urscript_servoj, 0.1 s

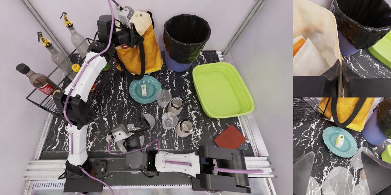R joints 83 103 49 58 71 -30, 211 59 194, 98 22 2, 18 -87 45, 86. L joints -19 134 136 -16 30 -8, 586 15 301, 63 -75 -21, -70 -67 25, 4. Camera 28 -13 780, 43 1 -90, -1 -100 -2
servoj([1.4472, 1.8012, 0.8475, 1.0128, 1.2360, -0.5208]) # right
rq_move(0) # right
servoj([-0.3282, 2.3352, 2.3712, -0.2791, 0.5277, -0.1359]) # left
rq_move(244) # left

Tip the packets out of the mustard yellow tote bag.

servoj([-0.3285, 2.3160, 2.3617, -0.2302, 0.5220, -0.1077]) # left
rq_move(255) # left
